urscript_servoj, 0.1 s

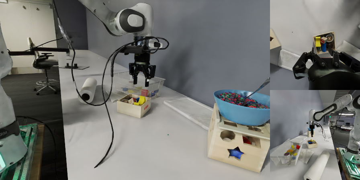R joints -6 5 9 -118 -6 121 -18, 560 6 151, -3 -7 -100, -42 91 -5, 66. Camera 213 -620 362, 43 85 -32, 90 -44 4
servoj([-0.1125, 0.0867, 0.1533, -2.0514, -0.1022, 2.1196, -0.3222])
rq_move(63)

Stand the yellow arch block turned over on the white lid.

servoj([-0.1130, 0.0914, 0.1523, -2.0458, -0.1222, 2.1419, -0.3283])
rq_move(64)
